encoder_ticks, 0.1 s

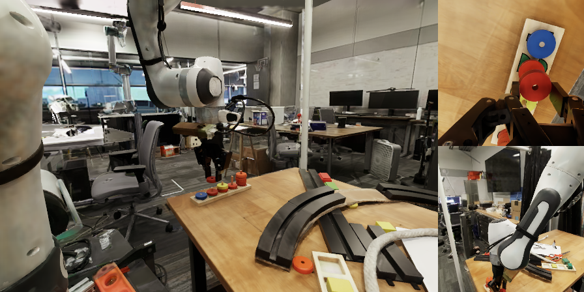R joints 18 13 7 -138 -3 152 18, 457 211 72, 0 0 -100, -17 99 0, 36. Camera 61 -295 305, 63 75 -21, 76 -65 -3
2252,2197,2124,481,2011,3778,2248,36

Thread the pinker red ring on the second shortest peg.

2259,2215,2119,483,2001,3787,2278,0
